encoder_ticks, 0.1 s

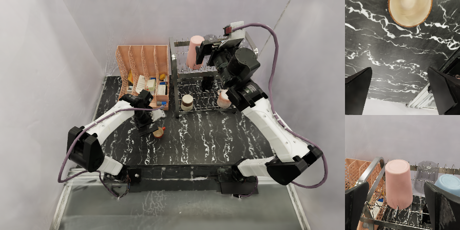R joints 31 78 90 0 17 -1, 389 -120 502, 95 25 20, 26 -97 -3, 88. L joints -27 87 69 -67 6 41, 229 191 121, 5 -14 -99, -94 -35 0, 88. Camera -125 11 849, 51 2 -86, 0 -100 -3
2404,2934,3068,2045,2239,2042,88,1740,3039,2836,1289,2117,2516,88

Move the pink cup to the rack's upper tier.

2428,2907,3050,2007,2284,2025,89,1740,3039,2836,1289,2117,2516,88
